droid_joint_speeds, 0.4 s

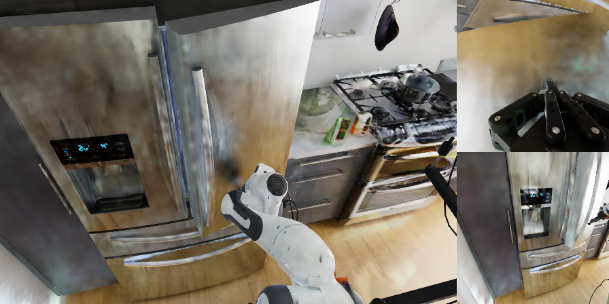R joints 5 -24 -46 -147 6 164 -35, 438 -342 209, 60 -14 -79, 25 97 1, 0. Camera -99 170 1151, 55 -45 -70, -63 -78 1

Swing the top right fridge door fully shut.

[0.25, 0.19, -0.13, 0.16, 0.18, 0.03, -0.04, 1.00]
